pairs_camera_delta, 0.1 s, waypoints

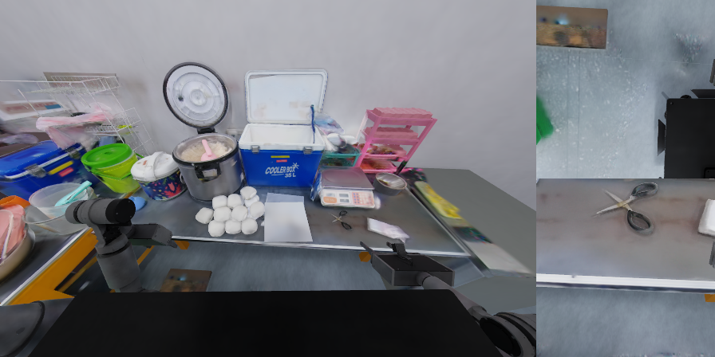R 406 250 562, 2 -6 100, 100 1 -2, 92. L -406 258 572, -2 60 80, 100 0 2, 92. Base. Camera 746, 0 -77 -64

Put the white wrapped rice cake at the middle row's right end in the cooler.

R: position x=+0 y=+0 z=+0 rotation rx=+0.0 ry=-0.1 rz=+0.1 | L: position x=+0 y=+0 z=+0 | base forward=+11 left=-9 turn_left=+0.3
